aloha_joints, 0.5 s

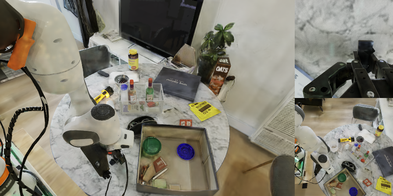R joints -29 24 5 -157 20 184 -35, 316 -177 26, 1 -1 -100, 18 98 -1, 20. Camera 133 -465 742, 59 41 -70, 59 -81 3
[-0.510, 0.423, 0.084, -2.744, 0.346, 3.207, -0.612, 0.22]

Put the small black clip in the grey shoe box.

[-0.271, 0.001, -0.232, -2.812, 0.059, 2.838, -0.436, 0.01]
